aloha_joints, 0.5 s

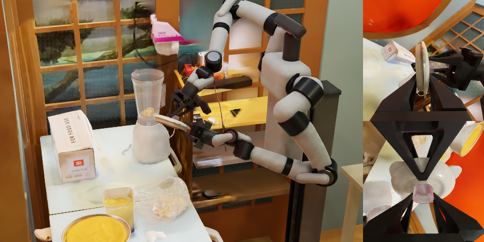R joints -101 64 -108 -133 -16 29 -28, 383 -111 306, 62 15 -77, 55 62 56, 42. L joints 32 27 -28 -149 53 19 -2, 360 -67 278, 68 -71 15, -50 -31 81, 25. Camera 890 1701 1203, -26 -86 -44, -96 28 0
[0.566, 0.471, -0.482, -2.604, 0.931, 0.339, -0.037, 0.28, -1.769, 1.120, -1.882, -2.329, -0.281, 0.502, -0.493, 0.47]

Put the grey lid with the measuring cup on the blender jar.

[0.565, 0.470, -0.488, -2.602, 0.929, 0.337, -0.037, 0.61, -1.771, 1.117, -1.885, -2.329, -0.284, 0.508, -0.486, 0.00]
